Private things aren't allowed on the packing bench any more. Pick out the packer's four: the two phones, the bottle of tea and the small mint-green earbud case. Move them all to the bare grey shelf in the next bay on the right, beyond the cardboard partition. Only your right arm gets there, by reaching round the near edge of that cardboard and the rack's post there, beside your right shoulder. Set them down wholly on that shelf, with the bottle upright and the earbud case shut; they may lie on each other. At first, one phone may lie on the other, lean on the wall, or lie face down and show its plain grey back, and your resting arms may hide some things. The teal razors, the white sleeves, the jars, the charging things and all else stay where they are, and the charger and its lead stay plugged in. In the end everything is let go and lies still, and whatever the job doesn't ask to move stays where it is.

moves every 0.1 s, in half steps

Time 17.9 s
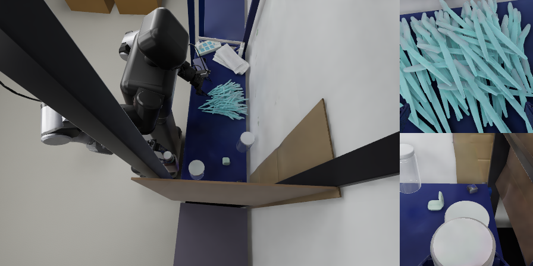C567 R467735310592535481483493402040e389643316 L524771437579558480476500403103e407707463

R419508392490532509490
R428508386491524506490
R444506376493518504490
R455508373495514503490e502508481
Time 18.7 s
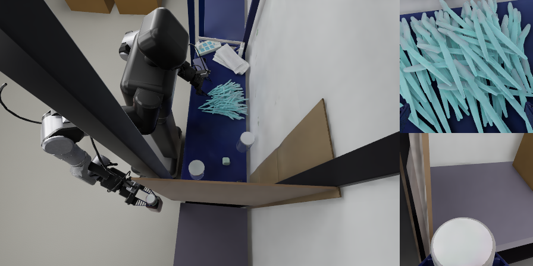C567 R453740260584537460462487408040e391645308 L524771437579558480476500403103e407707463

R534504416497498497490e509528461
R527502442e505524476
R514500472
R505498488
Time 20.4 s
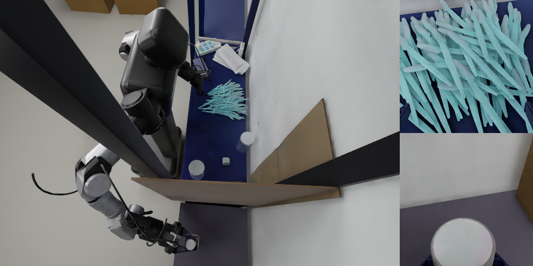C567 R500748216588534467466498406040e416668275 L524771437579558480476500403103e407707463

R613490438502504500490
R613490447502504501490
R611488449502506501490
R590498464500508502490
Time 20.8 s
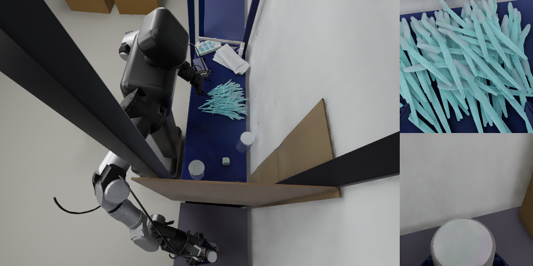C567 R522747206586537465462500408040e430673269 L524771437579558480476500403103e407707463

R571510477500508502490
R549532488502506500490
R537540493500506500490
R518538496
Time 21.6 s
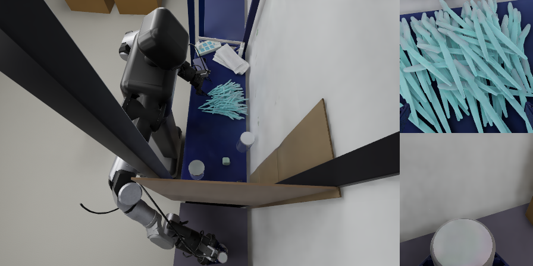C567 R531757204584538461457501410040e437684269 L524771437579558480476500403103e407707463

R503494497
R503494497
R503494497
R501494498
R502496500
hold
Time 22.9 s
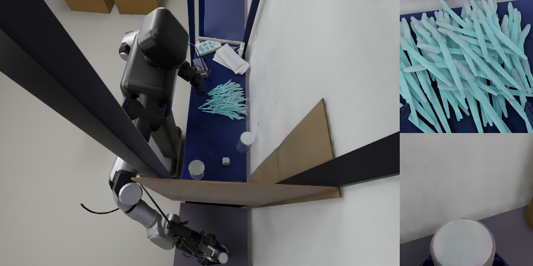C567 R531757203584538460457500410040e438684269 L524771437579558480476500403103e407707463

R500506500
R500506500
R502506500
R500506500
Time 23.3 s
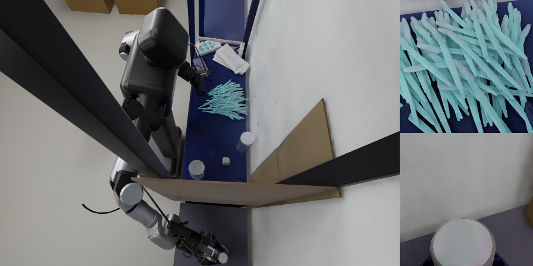C567 R531758203584538460457500410040e438685269 L524771437579558480476500403103e407707463

R500506502
R499508502
R499510502
R499512502
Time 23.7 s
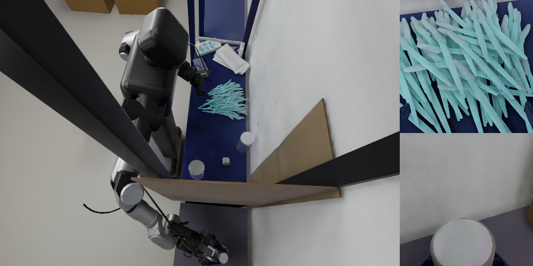C567 R532758203584537460457500410040e438686269 L524771437579558480476500403103e407707463

R497514503
R495516503
R500500500500500500490
hold
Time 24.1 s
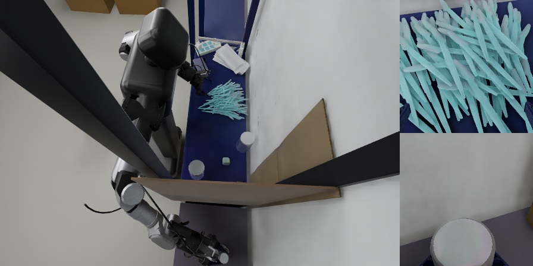C567 R532758203584536460457500409040e439686269 L524771437579558480476500403103e407707463

hold
hold
hold
R500500500500500500524
R500500500500500500524
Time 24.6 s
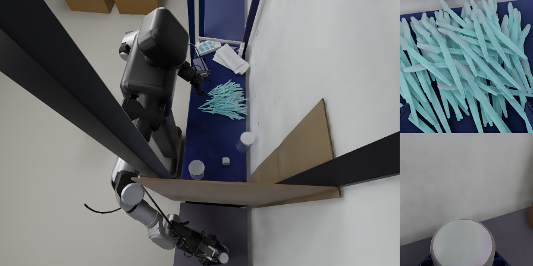C567 R532758203584536460457500409051e439686269 L524771437579558480476500403103e407707463

R500500500500500500520
hold
hold
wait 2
R481494507
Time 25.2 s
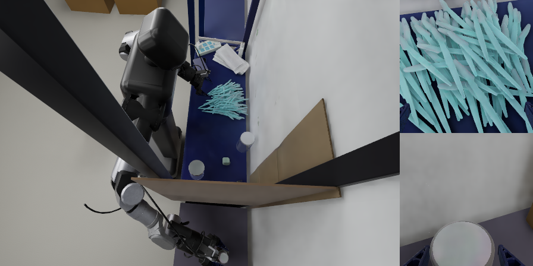C567 R532758203584536460458500409062e437685269 L524771437579558480476500403103e407707463

R462484513
R440466524502498500500
R430450535
R414450545502496500500
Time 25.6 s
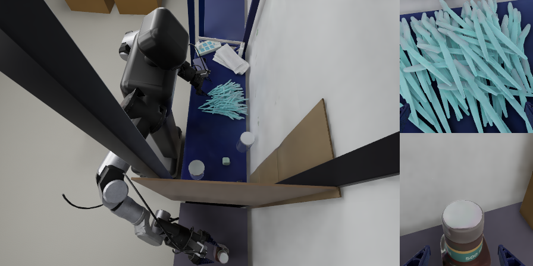C567 R520750209585536462459501409062e425676271 L524771437579558480476500403103e407707463

R403454552504494499500
R390464555504494501500
R386468558504492501500
R381476561507490503500
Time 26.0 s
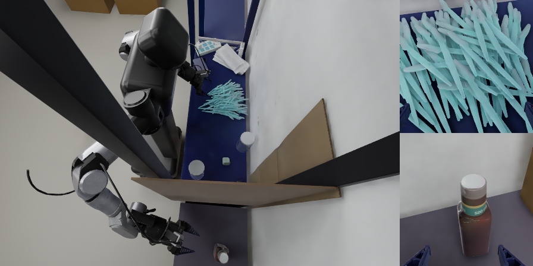C567 R498742221587537468464504407062e413661278 L524771437579558480476500403103e407707463

R379482564509490502500
R382490567509490502478e455460544
R383494571509490502478e457472545
R389498578509490502488
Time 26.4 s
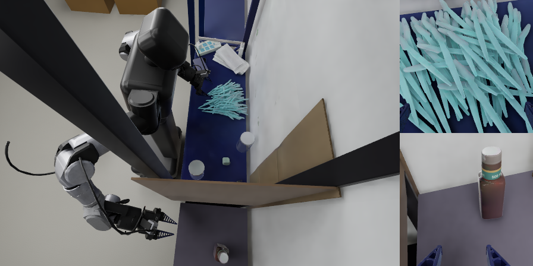C567 R474740236590539478472510404041e405653286 L524771437579558480476500403103e407707463

R393506585509488502500
R406514598508488500500
R420520605508488500500
R448522617509488496500
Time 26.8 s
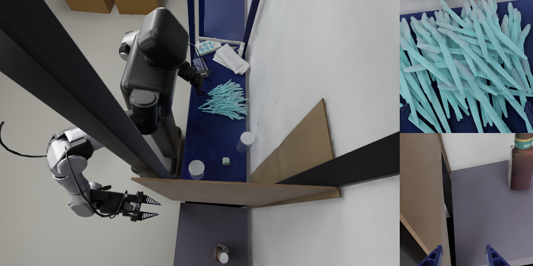C567 R457743257591539489482515403041e398652293 L524771437579558480476500403103e407707463

R469524622509488494500e463518544
R496526630506486492500
R514524630504486491500
R535524629506486490500
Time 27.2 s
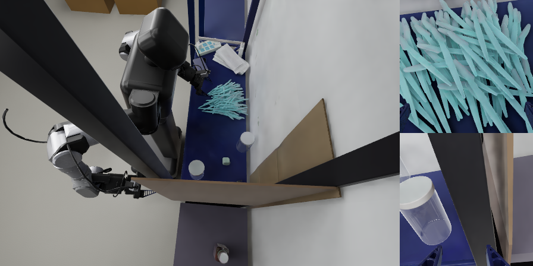C567 R456748284594535500493520402041e392656301 L524771437579558480476500403103e407707463

R546522627504488491500
R568516611500490490500
R581514598500490490500
R603508580498490490500
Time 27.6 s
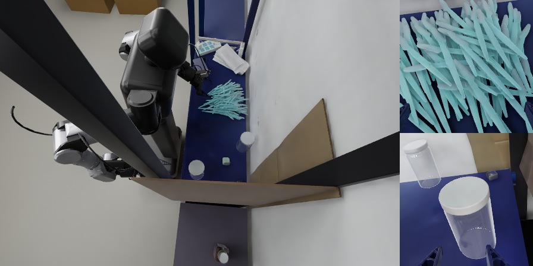C567 R470752305595529507502519402041e389663306 L524771437579558480476500403103e407707463

R617504567494492491500
R627496552492492492500
R629494541491492496500
R631494524490494500500
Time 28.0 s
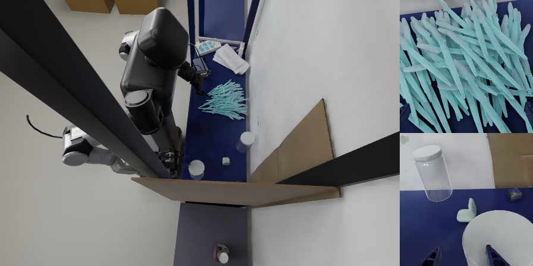C567 R495753315595528511507513401041e389676307 L524771437579558480476500403103e407707463

R629494515488494503500
R616502505490496509500
R604510498492498516500
R585514496493500522500
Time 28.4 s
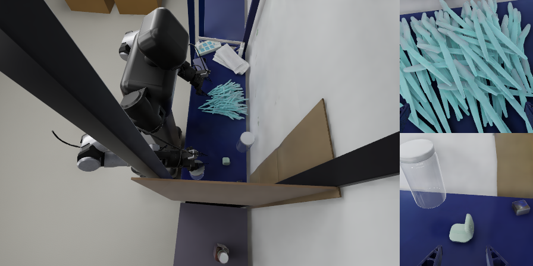C567 R517757316591540510509507401041e395693305 L524771437579558480476500403103e407707463

R571514497493502524500
R553518500494504528500
R545518500495504530500e571572477
R536520504495506532500e584570474
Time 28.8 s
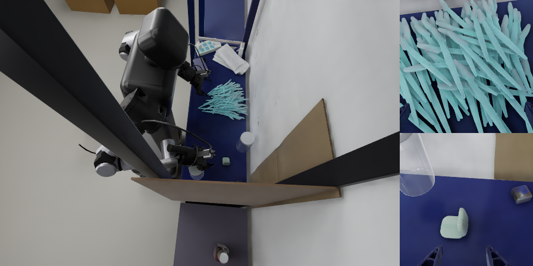C567 R527762316580560506504504400041e408709303 L524771437579558480476500403103e407707463

R530522507496506534500
R526524512498508533500
R524526513497508531500
R534540513496508526500
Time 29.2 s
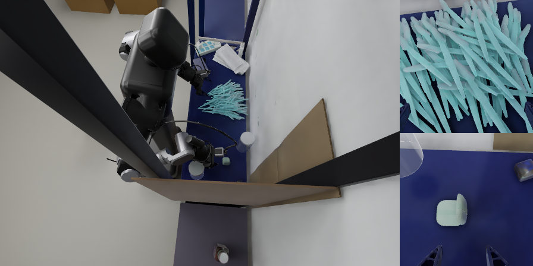C567 R531769318563578500497502400041e428722299 L524771437579558480476500403103e407707463

R543552508497506521500
R539550507499504515500
R533544500499502506500
R516526498
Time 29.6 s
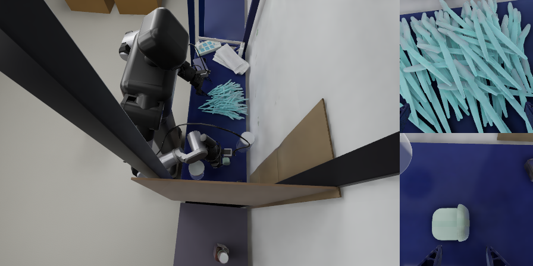C567 R538778319556583498495501400041e441727301 L524771437579558480476500403103e407707463

R504508499
hold
hold
R509512502491500498500
R517526504485500497500
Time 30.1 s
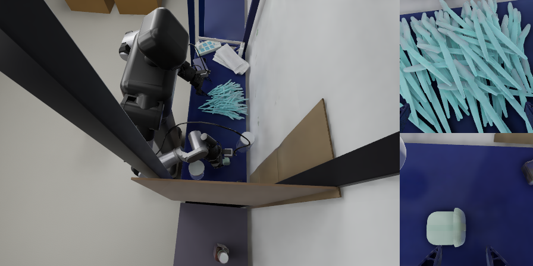C567 R540780318557582494495496400041e442728303 L524771437579558480476500403103e407707463

R519534510479498497500
R519532504472498494500
R518534506483498496500
R519534504
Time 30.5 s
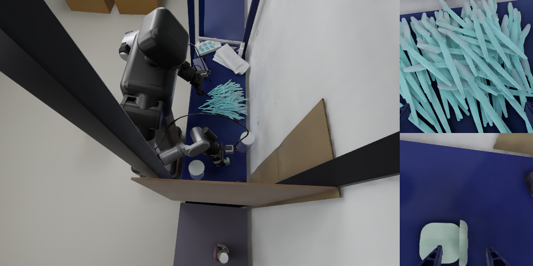C567 R544786319559579483496482402041e445731308 L524771437579558480476500403103e407707463

R518526496
R516520496
R507512496500500500460
R503504497500500500460
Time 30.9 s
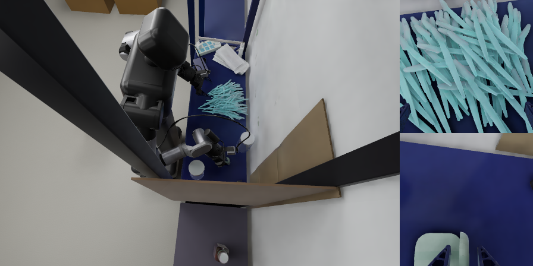C567 R546789319559579483496482402016e447731309 L524771437579558480476500403103e407707463

R500500500500500500475
R500500498500500500494
R500500498500500500494
R500500498500500500494
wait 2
R500500500490500500494
R500500502480500501494
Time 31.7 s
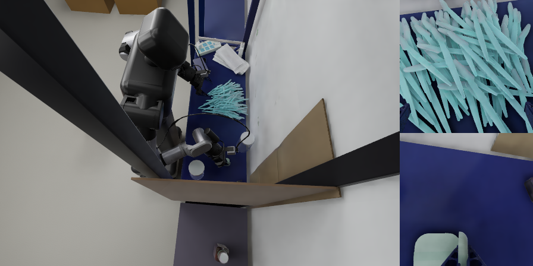C567 R546789318559578479496477403007e447732310 L524771437579558480476500403103e407707463

R499502515471500501494
R500502516464500502494
R501504520462500503494
R502502516464500502494
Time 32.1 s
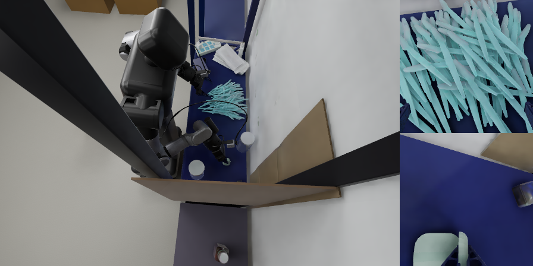C567 R546789320559570459495452412007e452734318 L524771437579558480476500403103e407707463

R499504513474498502494e534502514
R500504510480498503494e533498500
R502500501488500501518
R501500504498500500518
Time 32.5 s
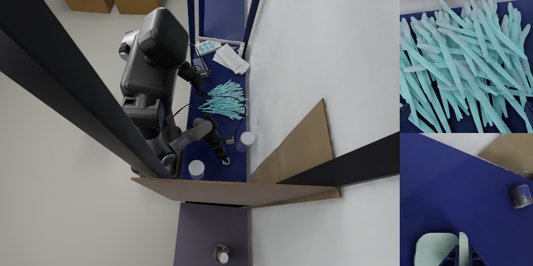C567 R546790321558565451497442418017e457735320 L524771437579558480476500403103e407707463

R500498502500500500513
hold
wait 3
R499490506510500500500
R501480514522500499500
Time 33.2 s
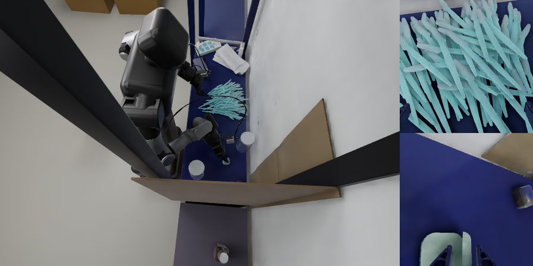C567 R546788323558568455497447415024e456734318 L524771437579558480476500403103e407707463

R500476508540502497500
R499476506555500497500
R501476494556502495500e463478433
R502474489556502495500e463472433
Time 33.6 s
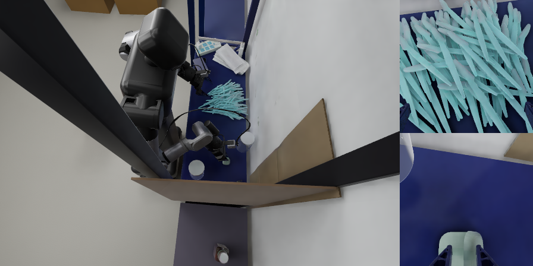C567 R546785325559579485497483401024e450731309 L524771437579558480476500403103e407707463

R498480484540502497500
R501480477524502496500
R498492490512500499476
R500496490504502499476
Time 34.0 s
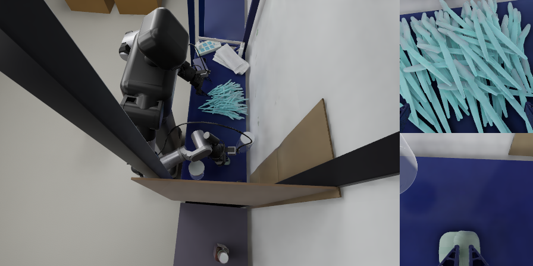C567 R546782322560580497496499400006e446728302 L524771437579558480476500403103e407707463

R500500500502500500490
hold
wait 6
R500510500
R500520502
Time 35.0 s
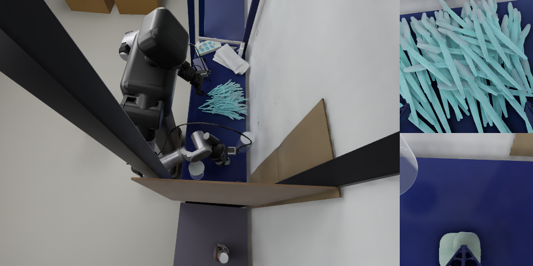C567 R546783322560580498496500400000e446728302 L524771437579558480476500403103e407707463

R497526507
R499526513
R499524515
R499522515
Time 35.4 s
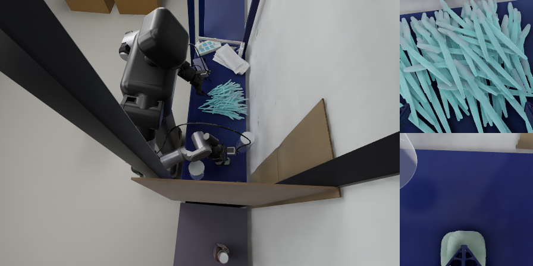C567 R546788324560580497496500400000e445729304 L524771437579558480476500403103e407707463

R499520513
R498518511
R499512506
R499506504
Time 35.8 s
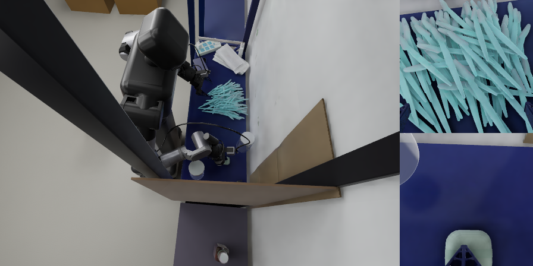C567 R546791325560580497496500400000e445730306 L524771437579558480476500403103e407707463

hold
R501500504
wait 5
R500502500
R500504500
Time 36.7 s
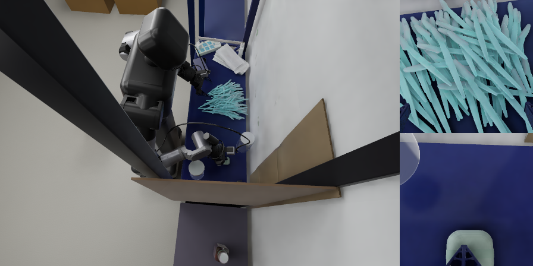C567 R546791326560580497496500400000e445730306 L524771437579558480476500403103e407707463

R500504500
R500504500
R500506500
R500506500
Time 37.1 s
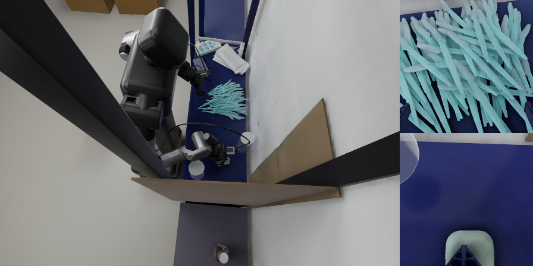C567 R546792326560580497496500400000e445730306 L524771437579558480476500403103e407707463

R498506500
R498506500
R498506500
R498506500
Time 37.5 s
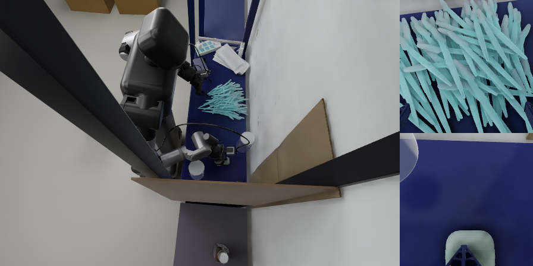C567 R546793326560580497496500400000e445730306 L524771437579558480476500403103e407707463

R500506500
R500508500
R498508500
R500500500
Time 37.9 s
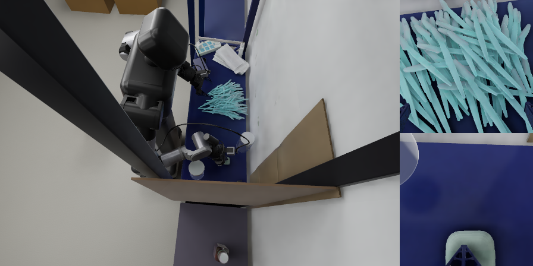C567 R547793326561579497496500400000e445730307 L524771437579558480476500403103e407707463

R500500500500500500500
hold
hold
hold
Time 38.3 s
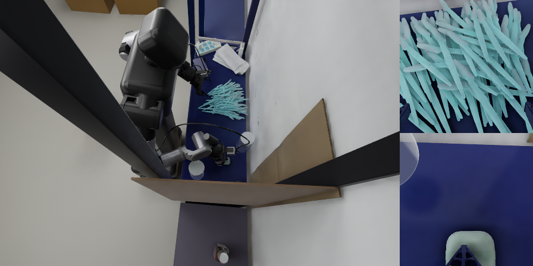C567 R547793326561579498496500400000e445730306 L524771437579558480476500403103e408707464

hold
R500480500 L493502514502506500500
R500458502 L487506530503514497500
R495442495506502501500 L476522557508524498500
R488438491511506504500 L472536574510530500500
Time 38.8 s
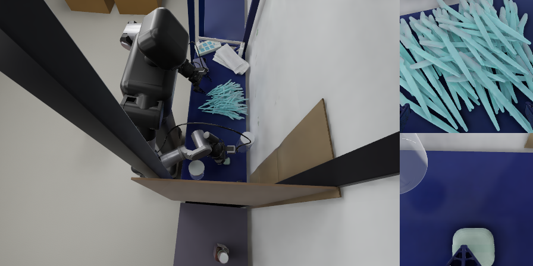C567 R545785326559581500495503400000e446730305 L521773444577557471463502407103e413699480

R479448491510514508500 L476546588511534504500
R478458501509518510500 L481550593512536507500
R486470511499518504540 L488546597515538511500
R497478513489518496540 L488544597516538515500
